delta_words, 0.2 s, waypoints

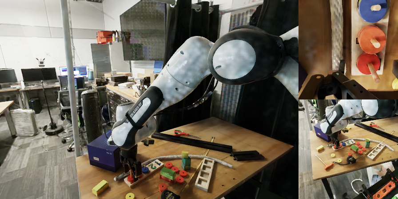R -99 520 594, 2 100 -2, 64 -3 -77, 69. Camera 551, -1 26 97, 100 3 0

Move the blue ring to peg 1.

R right 45 up 26 away 33 tipaway 1 tipleft 1 close 1
